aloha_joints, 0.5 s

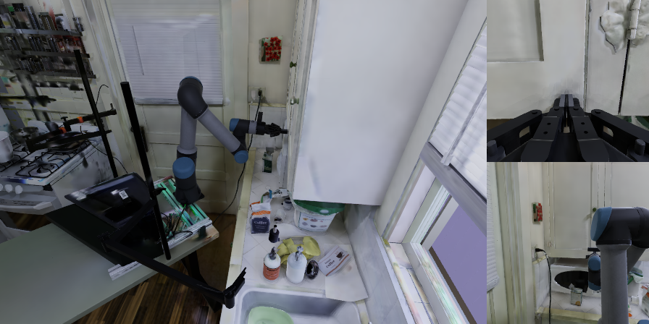R joints -212 -80 133 -228 -103 1, 517 -230 366, 71 -70 -8, -71 -71 0, 1. Camera -435 -1085 1055, 50 64 -58, 79 -62 0
[-3.702, -1.394, 2.314, -3.974, -1.793, 0.021, 0.02]

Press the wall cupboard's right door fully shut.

[-3.656, -1.494, 2.399, -4.026, -1.840, 0.048, 0.01]
